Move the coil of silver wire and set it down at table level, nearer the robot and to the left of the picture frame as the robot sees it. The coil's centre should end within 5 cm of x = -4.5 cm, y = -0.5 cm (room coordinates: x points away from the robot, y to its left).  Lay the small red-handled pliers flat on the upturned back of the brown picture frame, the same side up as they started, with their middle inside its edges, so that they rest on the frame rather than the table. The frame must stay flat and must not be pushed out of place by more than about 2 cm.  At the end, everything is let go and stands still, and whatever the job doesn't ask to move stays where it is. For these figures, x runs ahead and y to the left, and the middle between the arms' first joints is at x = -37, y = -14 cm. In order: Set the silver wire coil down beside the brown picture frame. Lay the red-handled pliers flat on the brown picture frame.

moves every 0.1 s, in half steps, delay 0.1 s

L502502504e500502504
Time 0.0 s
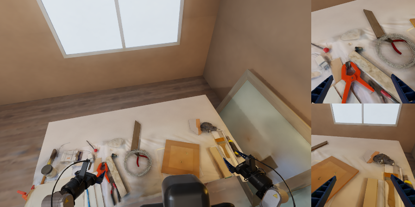C546 R614736366458525587590499544101e610753263 L408742349525559577596498471101e407733243

L511512515498502496500e497504514
L523522530495504493500e495508530
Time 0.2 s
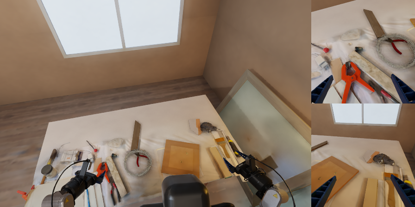C546 R614736366458525587590499544101e610753263 L409743350526559576595496470101e407733245

L532532545493504491500e491512545
L545540557491508491500e492514558
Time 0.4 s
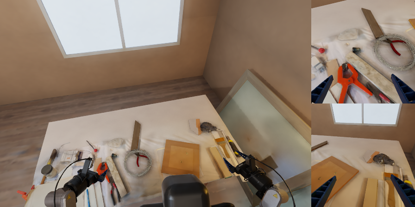C546 R614736366458525587590499544101e610753263 L411745353528560575595494470101e407734248

L556546566489510493500e493512570
L565550571488510495500e494510578
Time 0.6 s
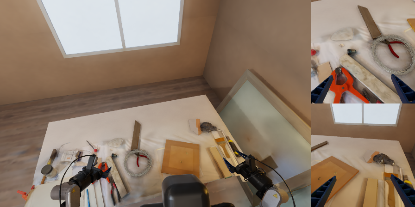C546 R614736366458525587590499544101e610753263 L417751361533563571594488467101e406736256

L569552569486510497500e496504580
L574556566484512502500e497498586
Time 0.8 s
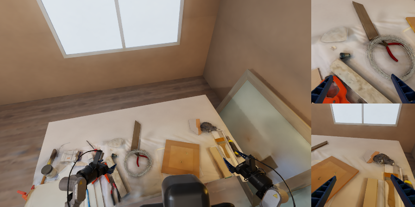C546 R614736366458525587590499544101e610753263 L423756366535565568593486465101e405736262

L570552563483512506500e499492588
L564550559485512511500e503488585
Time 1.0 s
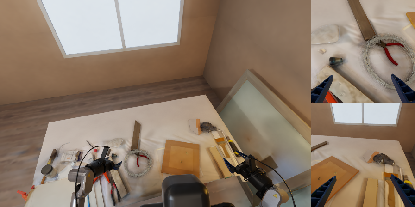C546 R614736366458525587590499544101e610753263 L430762373537569562591485462101e405736271

L555546554486510515500e504482579
L546542545488508519500e507480571
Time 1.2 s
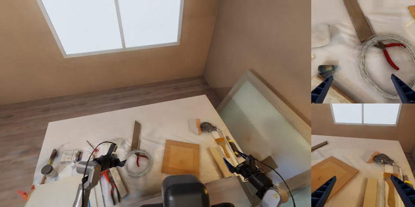C546 R614736366458525587590499544101e610753263 L437769380535575555591487460101e406734281

L534536540490506521500e508478563
L523530532492506519500e507478553
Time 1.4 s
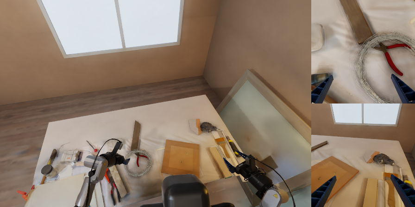C546 R614736366458525587590499544101e610753263 L440772383532579552591491458101e406733286

L513522527496504516500e506480541
L506514519497502512500e505484529
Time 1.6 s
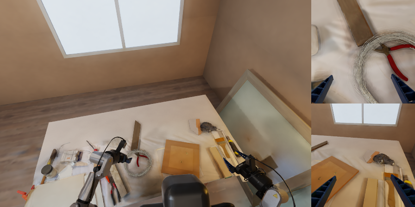C546 R614736366458525587590499544101e610753263 L442775386528582550590496457101e407731291

L501508510497502508500e502490518
L497502506e501494508
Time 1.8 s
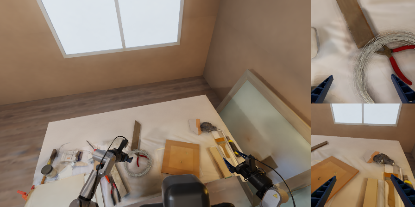C546 R614736366458525587590499544101e610753263 L443776388525584549590499456101e407729294

hold
hold
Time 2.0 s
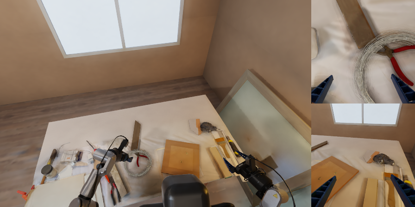C546 R614736366458525587590499544101e610753263 L443776388525584549590499456101e408729295

hold
hold
L496510502500500502460
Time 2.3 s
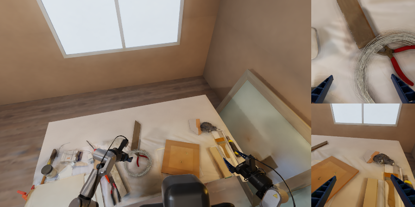C546 R614736366458525587590499544101e610753263 L443776388524584549590499456101e408729295

L494520503502498502460
L498528504500498500460
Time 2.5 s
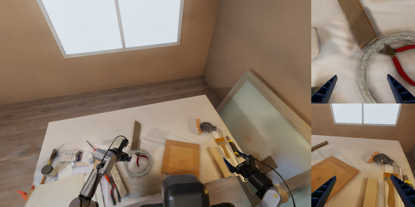C546 R614736366458525587590499544101e610753263 L442777389523584549590500456077e408729295

L502534498498500500477e498500496
L502520498500500500489e494494495
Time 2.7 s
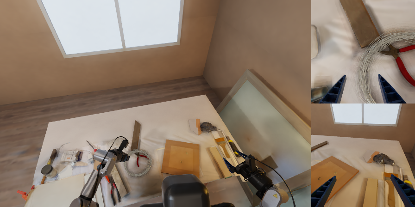C546 R614736366458525587590499544101e610753263 L442780389523584549590501457051e408730294

L500518498
L500522500
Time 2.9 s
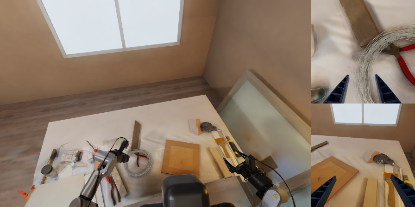C546 R614736366458525587590499544101e610753263 L442782389523584549590501457045e408729294

L500522496
L500516498
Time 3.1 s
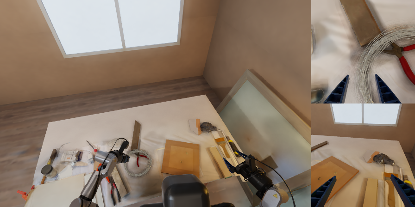C546 R614736366458525587590499544101e610753263 L442784389523584549590501457045e408730294

L502512500
L502508498500500500460
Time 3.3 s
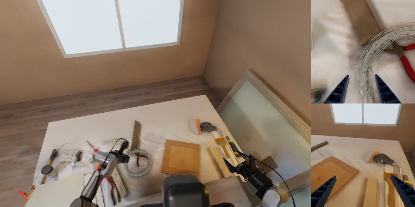C546 R614736366458525587590499544101e610753263 L442785389523584549590501457045e408731293

L502504498500500500460
L502502498500500500471
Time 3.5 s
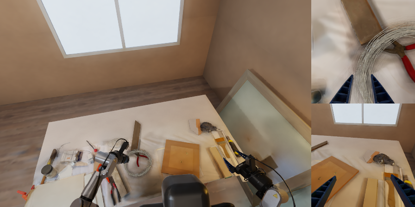C546 R614736366458525587590499544101e610753263 L441786389523584549590501457023e408731293

L502502498500500498486
L502502498500500498486
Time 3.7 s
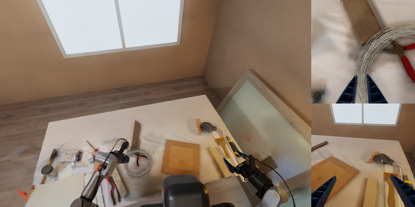C546 R614736366458525587590499544101e610753263 L442786389523584550590501457016e408731293

L502502498498500500486
L502486498
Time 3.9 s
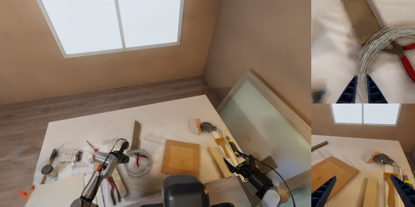C546 R614736366458525587590499544101e610753263 L442786389523584550590501457016e408731293

L502472500
L500452504
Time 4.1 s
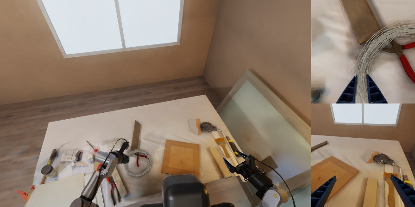C546 R614736366458525587590499544101e610753263 L442785388523585548590500457015e408730294

L500440504
L500460504
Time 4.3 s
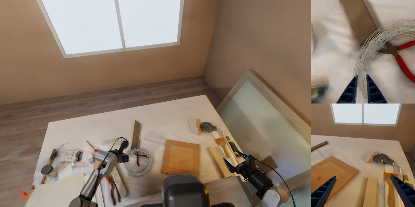C546 R614736366458525587590499544101e610753263 L442780388523585548590500457015e407728294

L500484504e492484499
Le494488499
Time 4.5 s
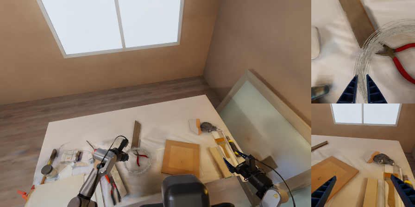C546 R614736366458525587590499544101e610753263 L442777388523584548590500457015e406726295

L500496502
L502496502
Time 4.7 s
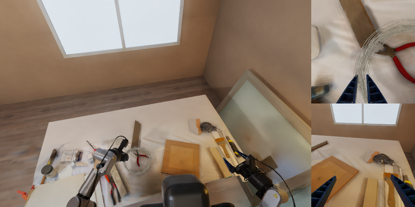C546 R614736366458525587590499544101e610753263 L442777388523584548590501457015e406726295

L502496504
L502496502
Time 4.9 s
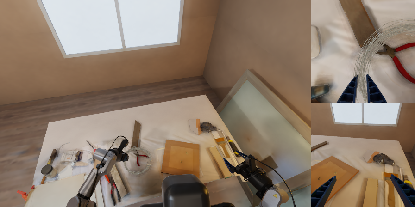C546 R614736366458525587590499544101e610753263 L442777388523584549590501457015e406726295

hold
hold
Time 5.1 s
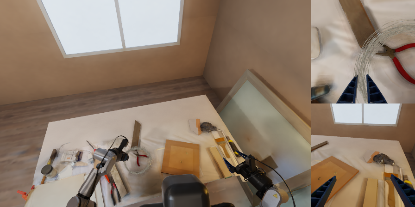C546 R614736366458525587590499544101e610753263 L442777389523584549590501457015e406726295

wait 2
L503500490
L508500479
L511500473
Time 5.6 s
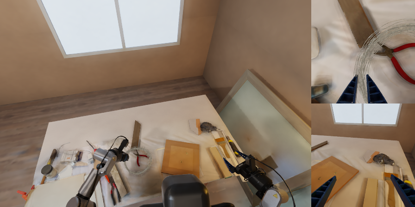C546 R614736366458525587590499544101e610753263 L443777387523584549590500457015e405726294

L511500473
L509502475
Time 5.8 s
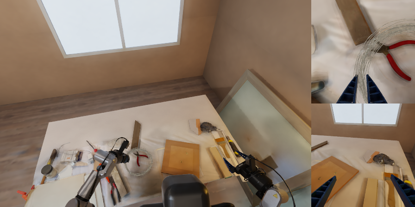C546 R614736366458525587590499544101e610753263 L444776385523584549590500457015e405726292

L507502475e486486480
L507502475e486484480
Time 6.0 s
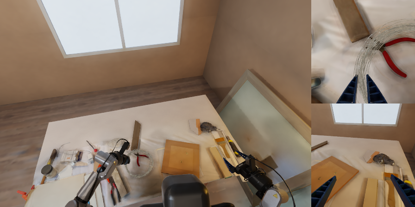C546 R614736366458525587590499544101e610753263 L445776382523584549590500457015e404725290

L509504473
L511504471
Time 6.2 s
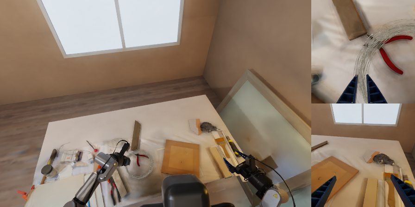C546 R614736366458525587590499544101e610753263 L446776379523584549590500457015e402723288

L509502475
L508502477
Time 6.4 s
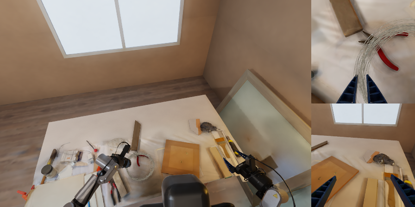C546 R614736366458525587590499544101e610753263 L447776377523584549590500457015e402723287

L509502475
L509502473
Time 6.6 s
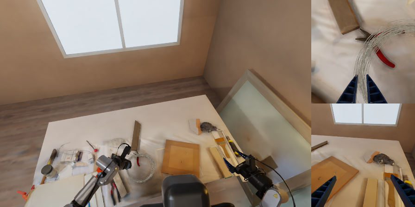C546 R614736366458525587590499544101e610753263 L448777374523584549590500457015e401723285

L509502473
L508502477
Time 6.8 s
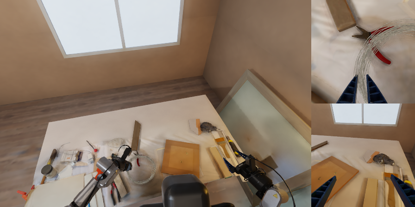C546 R614736366458525587590499544101e610753263 L450777371523584549590500457015e400723283

L508504477
L509506475
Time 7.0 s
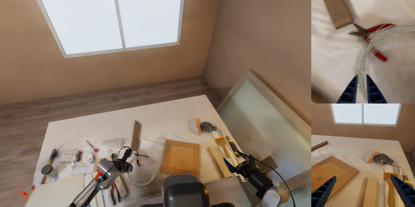C546 R614736366458525587590499544101e610753263 L451777369523584549590500457015e400723282

L511506473
L511504473
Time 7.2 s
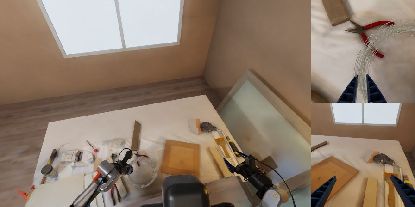C546 R614736366458525587590499544101e610753263 L452777366523584549590500457015e399723280

L508504477
L506506477
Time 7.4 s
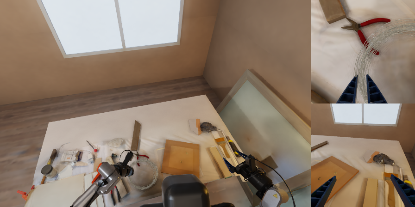C546 R614736366458525587590499544101e610753263 L453778363523584549590500457015e399723278

L508508477
L511510475
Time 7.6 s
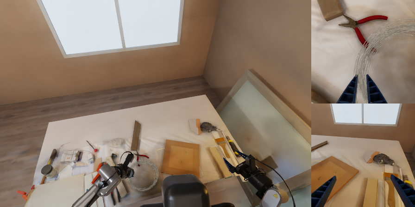C546 R614736366458525587590499544101e610753263 L454778362523584549590500457015e399723277

L511510473
L508510477
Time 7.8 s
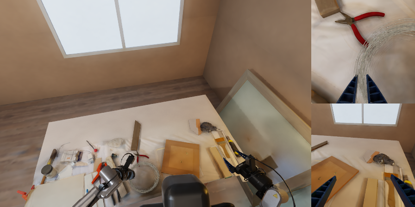C546 R614736366458525587590499544101e610753263 L455779358523584549590500457015e399723275

L506516481
L506520484
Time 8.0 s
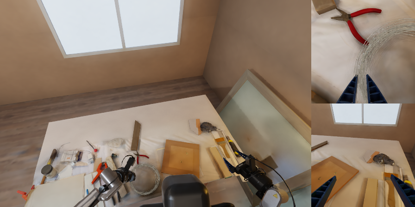C546 R614736366458525587590499544101e610753263 L456780357523584549590501457015e399724273

L508526481
L508526483
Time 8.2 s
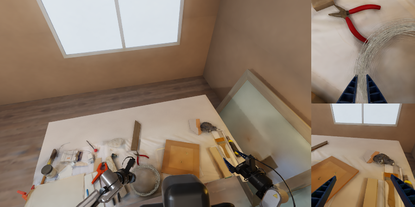C546 R614736366458525587590499544101e610753263 L456783355523584549590501457015e399725272

L508522485
L503516490
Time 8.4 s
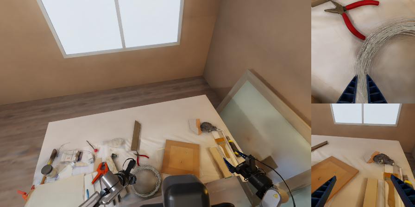C546 R614736366458525587590499544101e610753263 L457785354523584549590501457014e399726271

L500512496
L500510498500500500517
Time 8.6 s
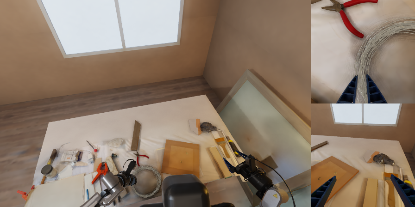C546 R614736366458525587590499544101e610753263 L458785353523584549590500457014e400726270

L498506498500500500517
L498504498500500500513
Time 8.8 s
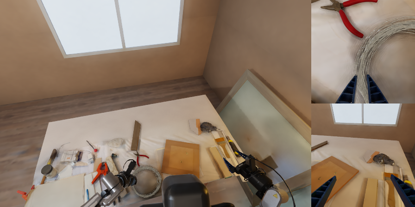C546 R614736366458525587590499544101e610753263 L458786353523584549590500457023e400727270

hold
hold
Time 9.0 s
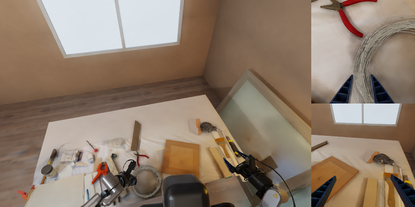C546 R614736366458525587590499544101e610753263 L458786353523584549590500457030e400727270

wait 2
L498484500500500500510
L498466500500500500510
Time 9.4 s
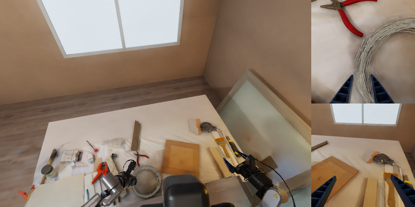C546 R614736366458525587590499544101e610753263 L457785353523584549590500457034e399726270

L500430500500500500506
L500406502
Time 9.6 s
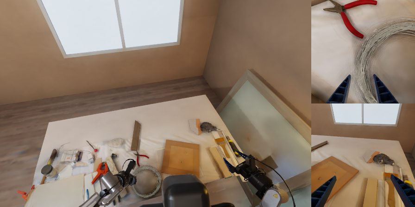C546 R614736366458525587590499544101e610753263 L457781353524584549590500457039e399723271

L499436506
L500478504e495478508
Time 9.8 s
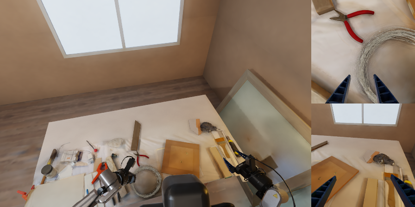C546 R614736366458525587590499544101e610753263 L457771353523584549590500457040e397718273

Le498488504
hold
